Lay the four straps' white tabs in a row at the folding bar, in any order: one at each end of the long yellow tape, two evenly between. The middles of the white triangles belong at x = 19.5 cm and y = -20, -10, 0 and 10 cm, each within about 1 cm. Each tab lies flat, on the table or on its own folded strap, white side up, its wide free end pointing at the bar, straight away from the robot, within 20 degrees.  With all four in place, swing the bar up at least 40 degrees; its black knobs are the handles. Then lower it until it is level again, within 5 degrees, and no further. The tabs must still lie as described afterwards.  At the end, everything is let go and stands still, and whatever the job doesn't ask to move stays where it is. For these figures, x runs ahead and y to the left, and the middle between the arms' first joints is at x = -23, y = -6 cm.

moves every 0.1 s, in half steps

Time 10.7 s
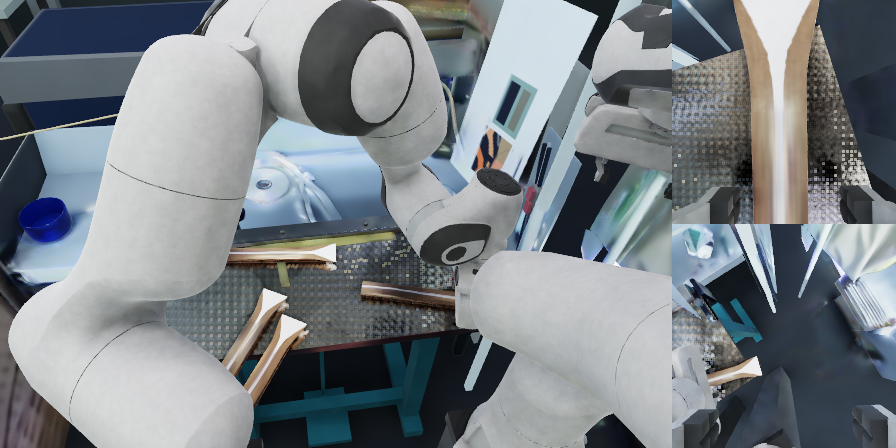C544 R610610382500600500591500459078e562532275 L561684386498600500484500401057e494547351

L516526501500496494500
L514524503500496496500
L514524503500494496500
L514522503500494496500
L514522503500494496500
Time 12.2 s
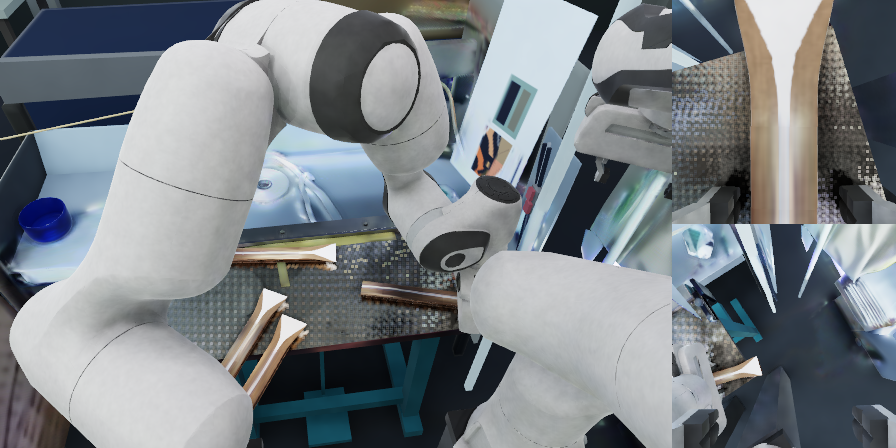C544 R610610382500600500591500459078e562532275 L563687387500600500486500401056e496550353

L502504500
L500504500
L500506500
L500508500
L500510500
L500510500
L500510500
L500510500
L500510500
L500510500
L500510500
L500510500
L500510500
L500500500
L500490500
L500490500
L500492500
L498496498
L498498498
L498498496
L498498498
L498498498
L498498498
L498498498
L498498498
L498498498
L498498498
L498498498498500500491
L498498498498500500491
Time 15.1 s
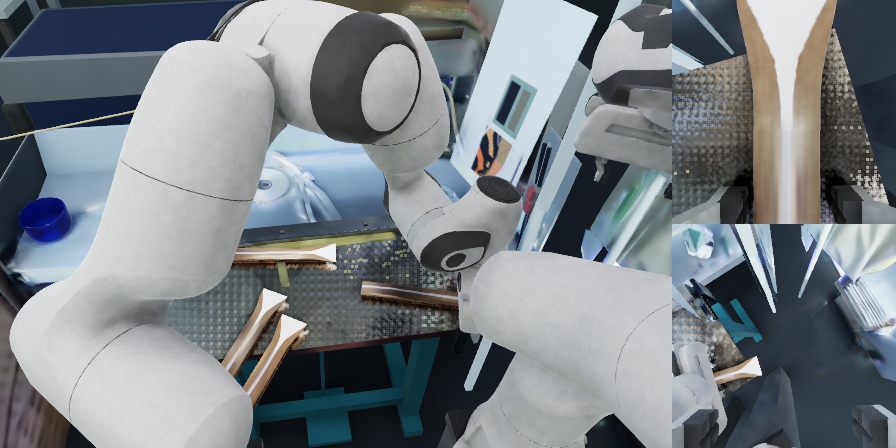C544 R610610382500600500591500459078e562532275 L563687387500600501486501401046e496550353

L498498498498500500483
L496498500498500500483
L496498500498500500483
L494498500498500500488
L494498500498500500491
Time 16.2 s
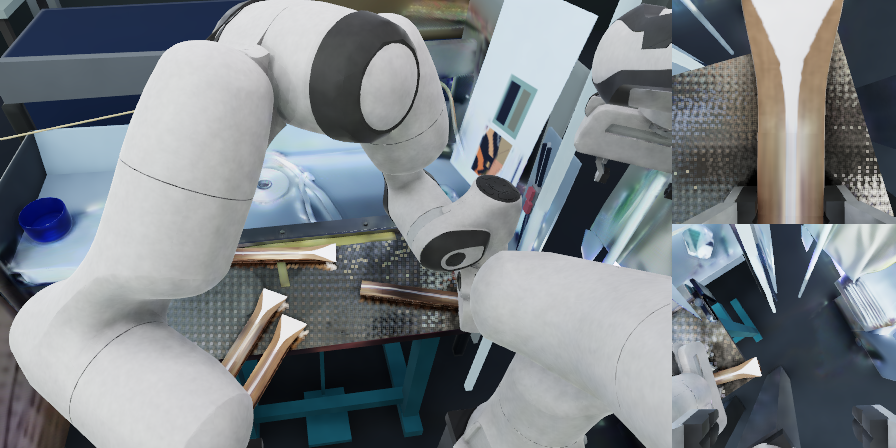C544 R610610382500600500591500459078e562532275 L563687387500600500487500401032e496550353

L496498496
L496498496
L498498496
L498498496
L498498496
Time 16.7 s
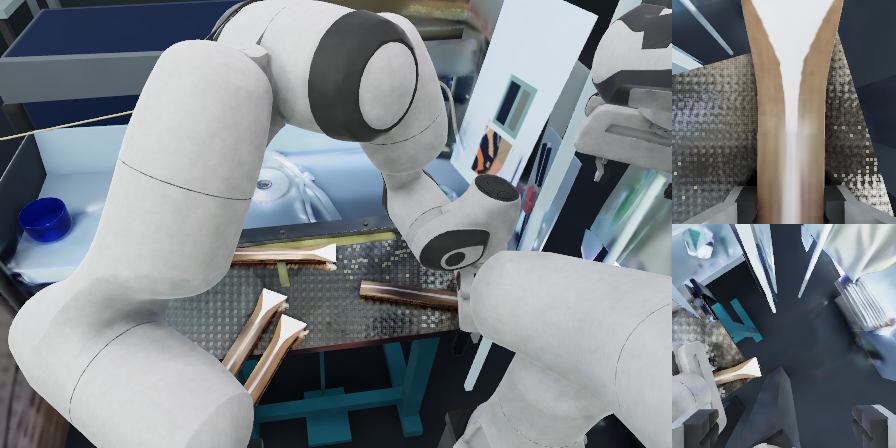C544 R610610382500600500591500459078e562532275 L563687387500600500487500401032e495550353

L498498496
L498498496
L498464496
L498430496
L494394500502492500490
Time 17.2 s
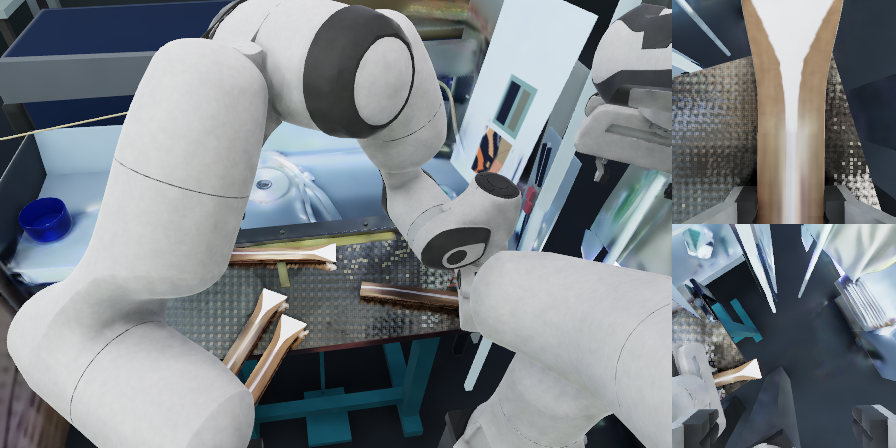C544 R610610382500600500591500459078e562532275 L563685386501600498487498401032e494548353

L489366507504484502490
L479390510504468502490
L469422512504458502490
L465458509504448502490
L465480509504442502490
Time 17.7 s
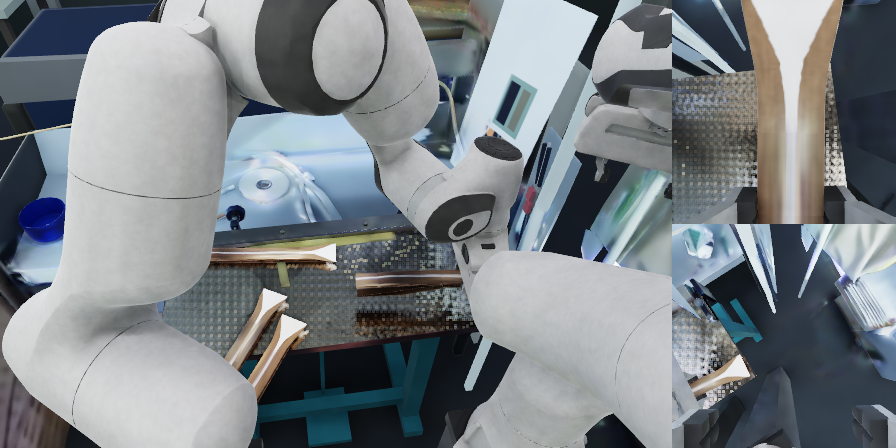C544 R610610382500600500591500459078e562532275 L560671388501600498506498400032e488539346

L467488511504440502490
L471488516504438502490
L475484518506438500490
L478482518508438501490
L481480517508438501490
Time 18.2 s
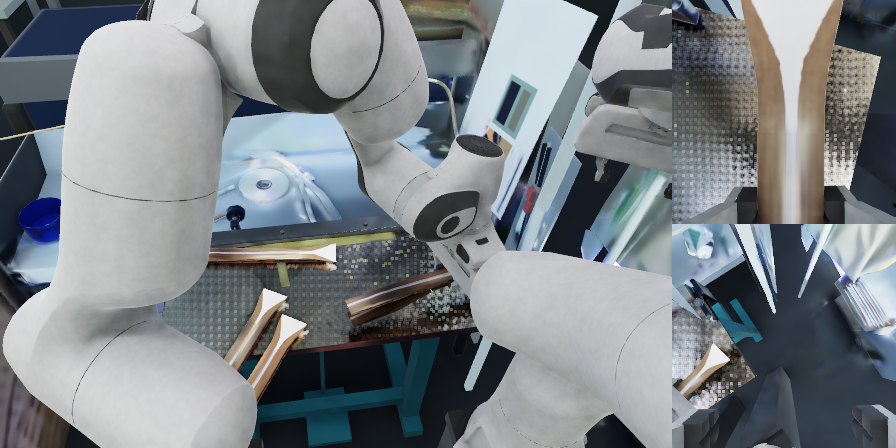C544 R610610382500600500591500459078e562532275 L553672390499600497541497409032e487538345

L481480515508438499490
L481480517508438499490
L479480516508438499490
L479482516508438499490
L481482517508440499490
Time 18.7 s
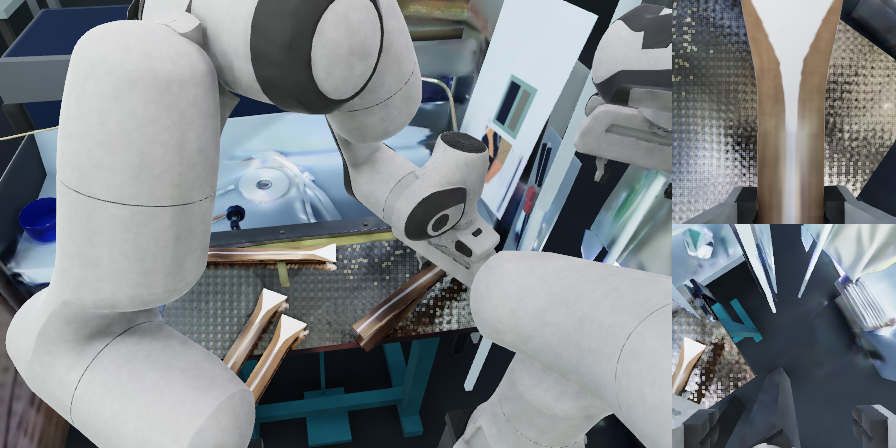C544 R610610382500600500591500459078e562532275 L548672392499600497571498429032e486536344

L481480517508440499490
L481480517508438499490
L481480517508438501490
L481480517508438501490
L481480517508438499490
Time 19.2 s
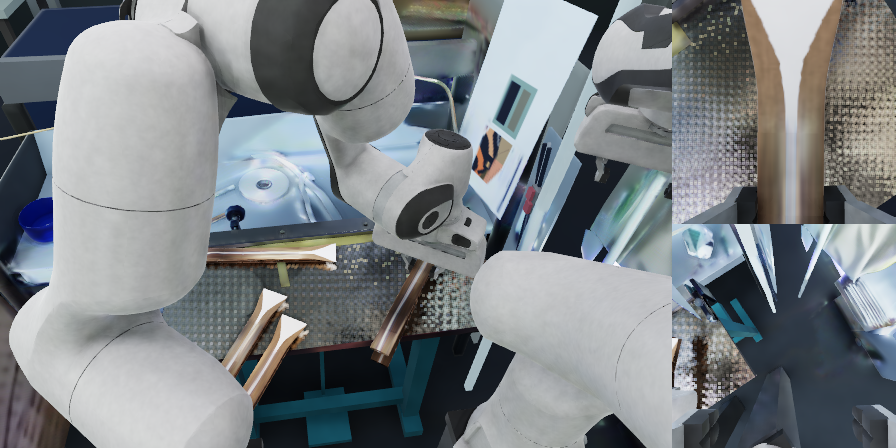C544 R610610382500600500591500459078e562532275 L542672394499600497591500458032e486535342

L483480517508438499490
L480480519508438499490
L480480519508440499490
L482484519508440499490
L483490517508438499490
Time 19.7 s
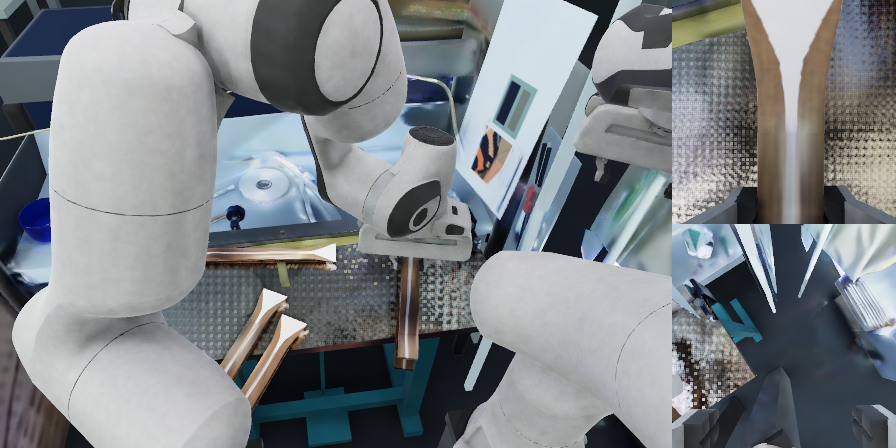C544 R610610382500600500591500459078e562532275 L537672396499600497600501493032e486535342

L489514513508450499490
L495532512506464498490
L503544510506474498490
L509542513506482498490
L513540513506486498490
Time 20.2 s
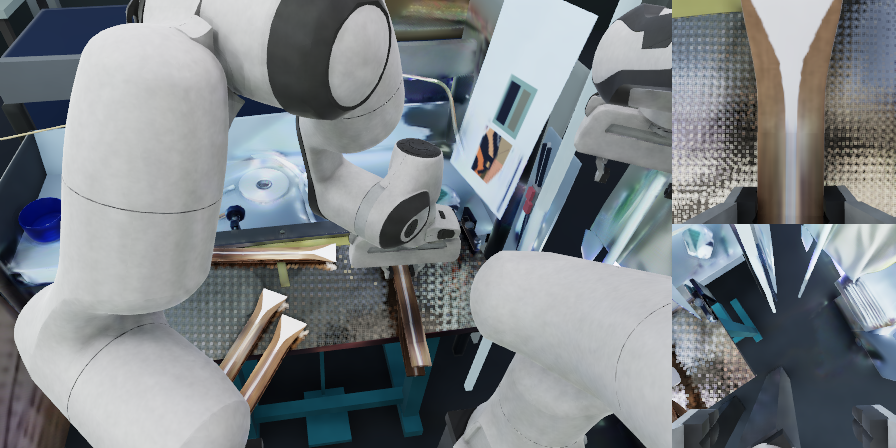C544 R610610382500600500591500459078e562532275 L533678396500600497599501510032e487537344

L515534515506490498490
L519528518508492499490
L521524520508492501490
L520522522508492501490
L522520522506494498490
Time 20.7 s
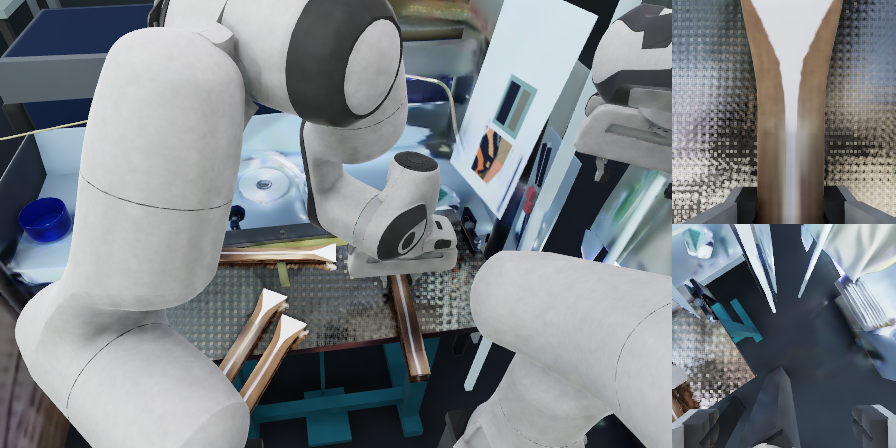C544 R610610382500600500591500459078e562532275 L533683395499600497599501512032e490540346

L520520522506494498490
L520520522506494498490
L520514522506494498490
L520510522508494499490
L520504522508494499490
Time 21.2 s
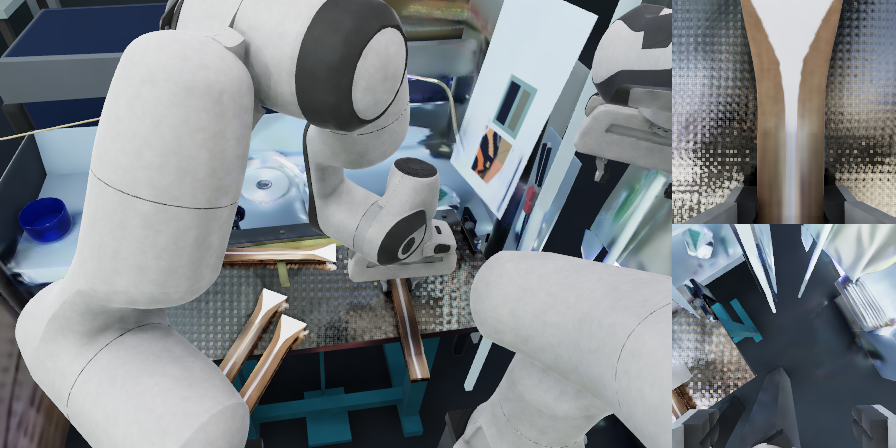C544 R610610382500600500591500459078e562532275 L533686395499600497599501512032e491542348

L520502522508494499490
L518500522506494498490
L518500522506494498490
L517500517506496498490
L511502513
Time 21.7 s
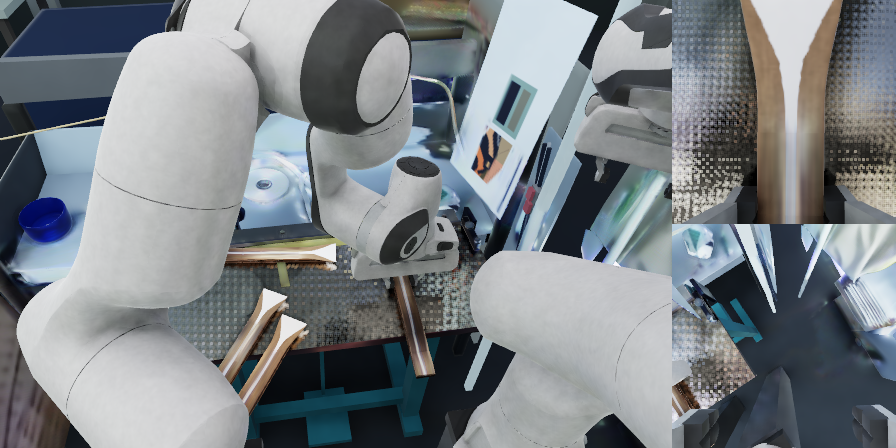C544 R610610382500600500591500459078e562532275 L535686397500600499599500514032e492543348

L506502506
hold
hold
hold
hold
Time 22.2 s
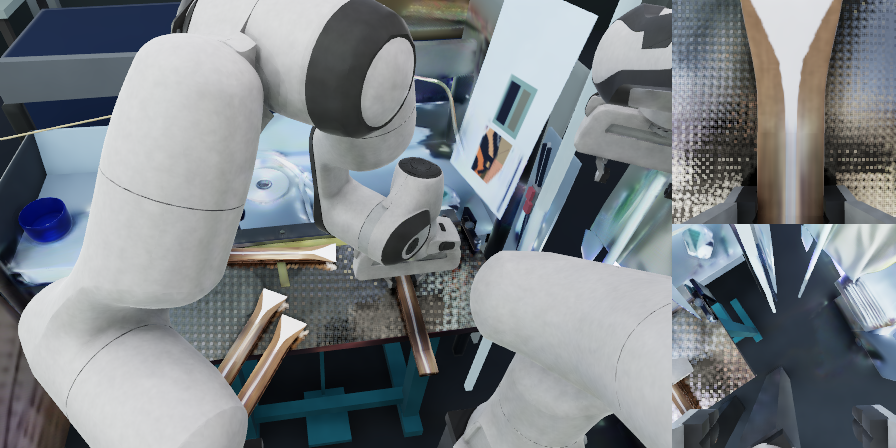C544 R610610382500600500591500459078e562532275 L536686398500600500599500515032e493543348

L498498500500502502527
L498498500500500502527
L498498498500500502520
hold
L498498496
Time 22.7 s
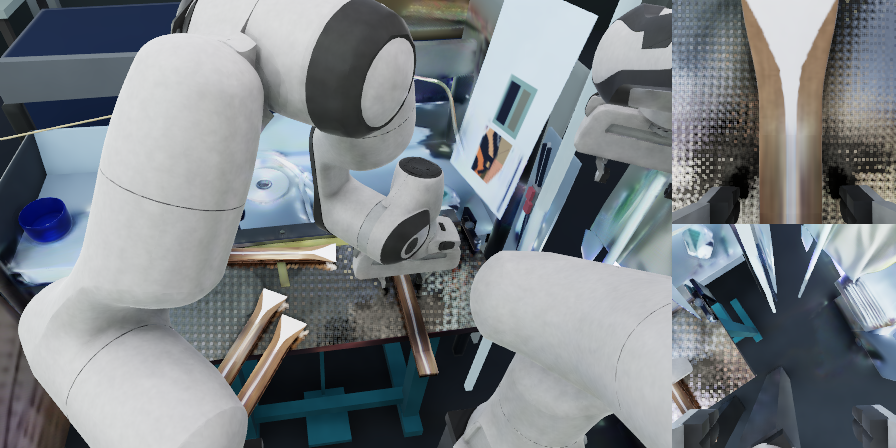C544 R610610382500600500591500459078e562532275 L535686398500600501599500514057e493543348

L498498496
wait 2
L498496498
L498492498
L498480498
L498468498
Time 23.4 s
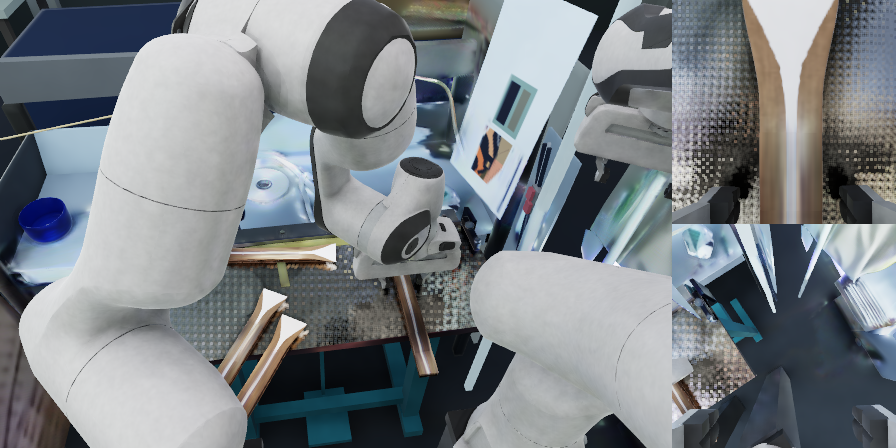C544 R610610382500600500591500459078e562532275 L535686398499600500599501514056e493543347

L498436498
L496408498500502500500
L474410502500518498500
L452424502500534498500
L429456504498548500492
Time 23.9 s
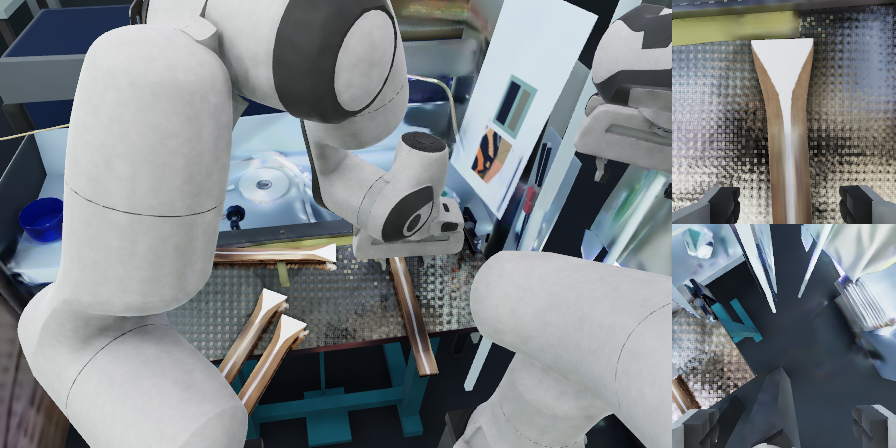C544 R610610382500600500591500459078e562532275 L534674400499600501600501506053e487536343

L417482506498554500492
L417496506496558498500
L423502506498560498500
L429502506498560496500
L431500509500560494500
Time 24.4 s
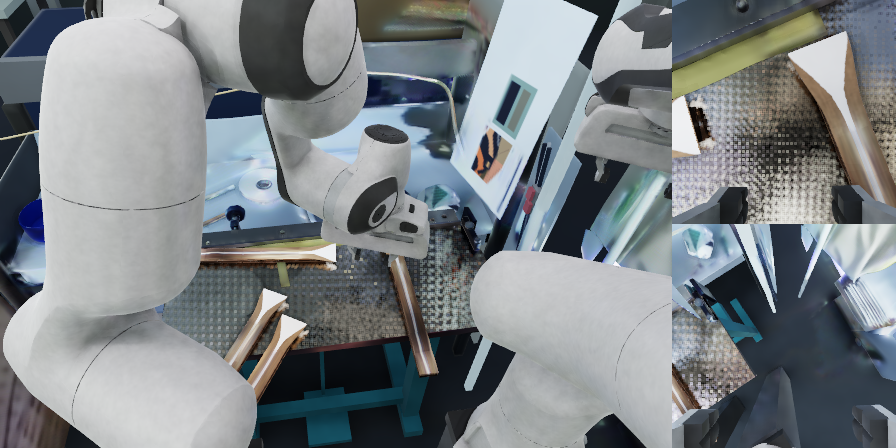C544 R610610382500600500591500459078e562532275 L518675403497600499596502473048e480534345

L433500509500560494500
L433500509502562494500
L433500511502562494500
L435500509502562494500
L435500511500560494500
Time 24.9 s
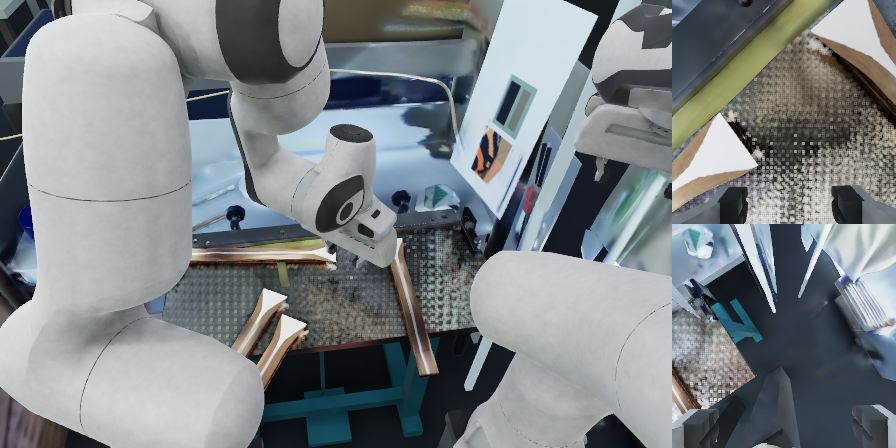C544 R610610382500600500591500459078e562532275 L505676406497600499581502441048e473534348

L435500511500560494500
L435500513502560494500
L435500513503562492500
L437502511503562492500
L437504511502562494500
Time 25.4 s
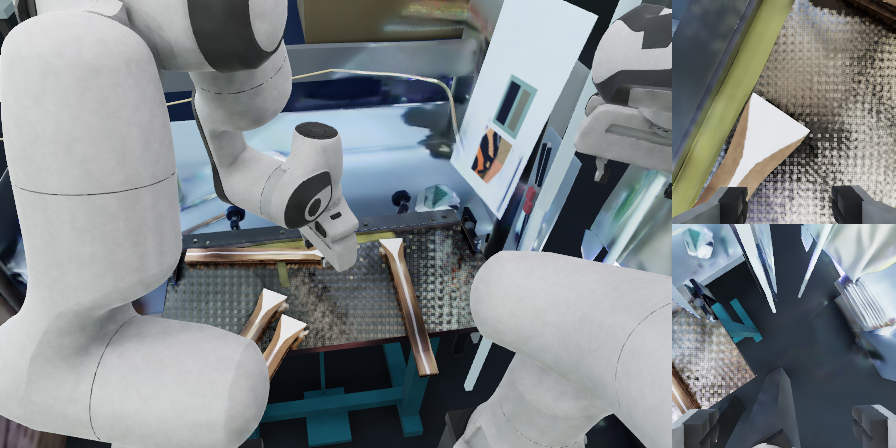C544 R610610382500600500591500459078e562532275 L491677409498600499555501417048e465534350

L437506513502560494500
L441508513502560494500
L461506509501544492500
L467508507501540492500
L473510508501538492500
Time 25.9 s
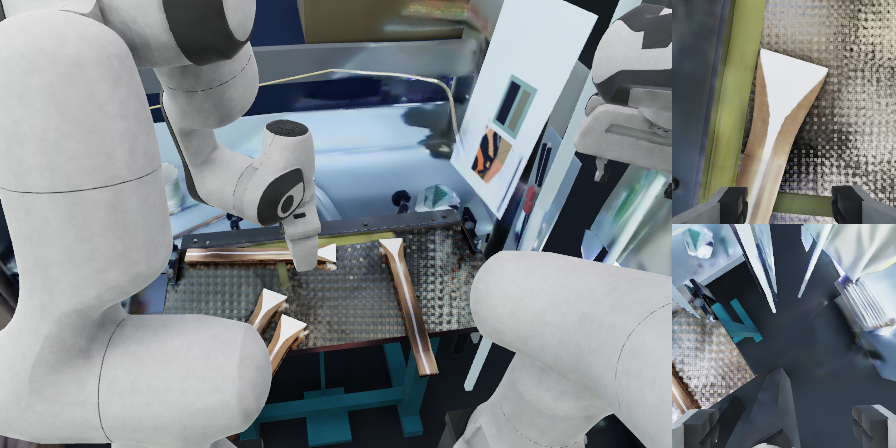C544 R610610382500600500591500459078e562532275 L480678412498600499530500405048e458534351

L473510508502538494500
L479510508502532494500
L483510509502526494500
L487508509503524492500
L489508509503522492500
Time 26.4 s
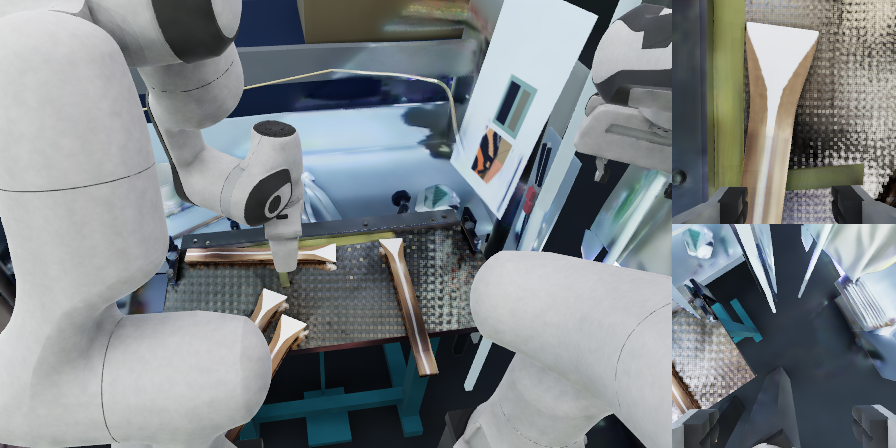C544 R610610382500600500591500459078e562532275 L475678412497600499515499401048e455535352

L489508509503522492500
L489508511502522494500
L491508511502520494500
L497508510502516494500
L501506510503512492500
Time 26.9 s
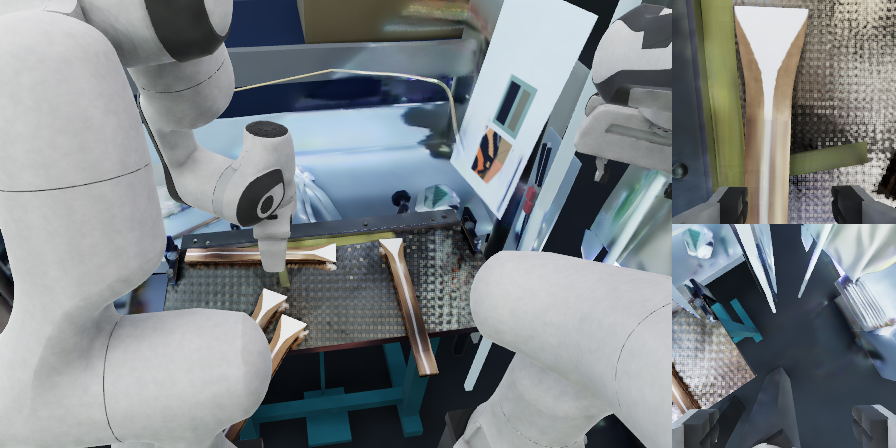C544 R610610382500600500591500459078e562532275 L472679413497600499507499400048e453535352

L505506510503508492500
L507506511503508492500
L507506509502506494500
L507506509502506494500
L505506508500504494500
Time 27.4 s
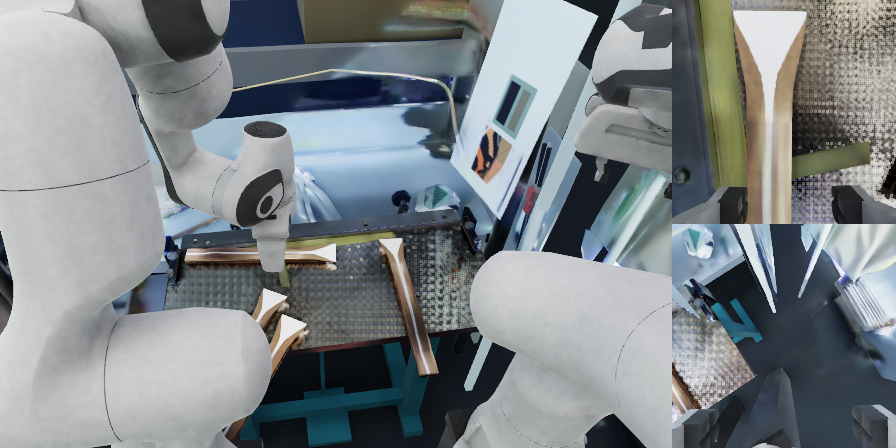C544 R610610382500600500591500459078e562532275 L472679413499600500504500400048e453535352

L504506506
L502504504
hold
hold
hold
